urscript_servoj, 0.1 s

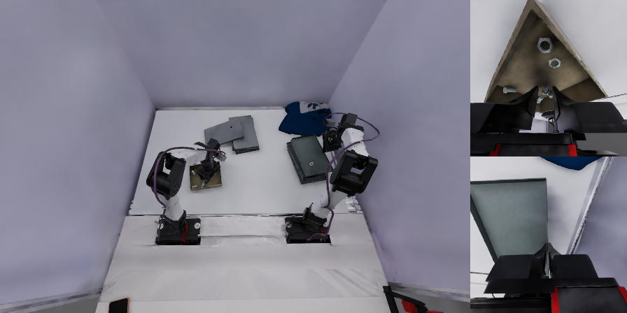R joints -24 103 82 -49 -13 -31, 360 -441 112, 39 7 -92, 17 -99 -1, 2. L joints -26 103 61 -49 0 11, 242 196 19, -1 1 -100, -60 -80 0, 34. Camera -167 40 969, 50 -1 -87, -1 -100 0
servoj([-0.4223, 1.7926, 1.4324, -0.8616, -0.2252, -0.5390]) # right
rq_move(249) # right
servoj([-0.4551, 1.7970, 1.0642, -0.8478, -0.0078, 0.1879]) # left
rq_move(159) # left

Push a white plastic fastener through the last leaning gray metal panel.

servoj([-0.4279, 1.8069, 1.4002, -0.8475, -0.2361, -0.5490]) # right
rq_move(255) # right
servoj([-0.4554, 1.8069, 1.0721, -0.8467, -0.0085, 0.1903]) # left
rq_move(176) # left
